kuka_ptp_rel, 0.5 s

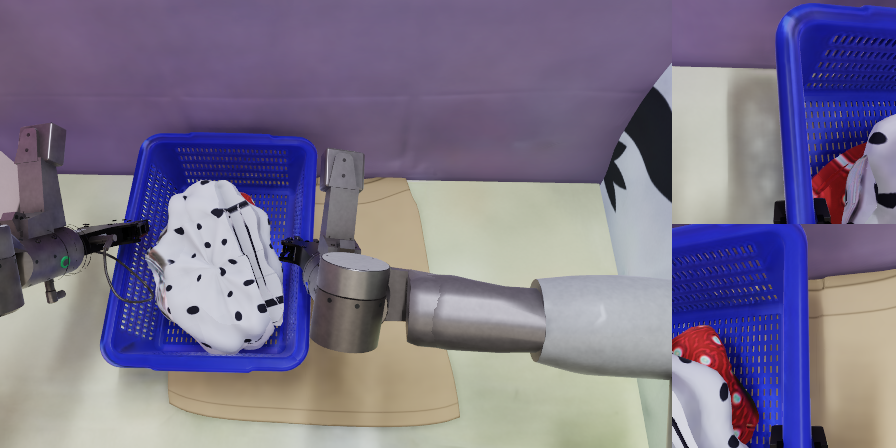R joints 80 14 -98 -105 134 -6 -69, 404 108 137, 51 32 -80, 14 -95 -29, 17. L joints -54 100 73 -127 -125 23 30, 388 355 139, 58 -14 -80, 14 -95 27, 18. Camera 131 18 831, 41 7 -91, 17 -99 0

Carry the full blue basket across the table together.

R: PTP_REL {A1 1.32, A2 9.53, A3 -0.70, A4 -5.40, A5 -0.19, A6 3.58, A7 1.93}
R: GRIP(0.0)
L: PTP_REL {A1 -0.39, A2 -8.24, A3 -0.65, A4 -2.95, A5 -2.83, A6 -5.02, A7 10.02}
L: GRIP(0.0)
